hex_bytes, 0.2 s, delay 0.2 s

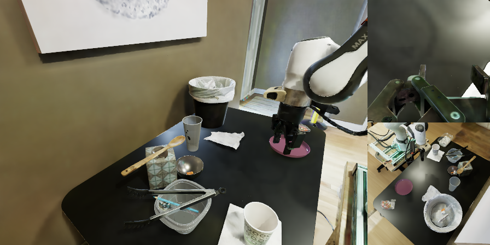R 333 378 515, -1 100 1, 8 1 -100, 64. Camera 567, -1 47 88, 100 3 0

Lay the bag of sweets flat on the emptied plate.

8AE73E8347F57F581B467
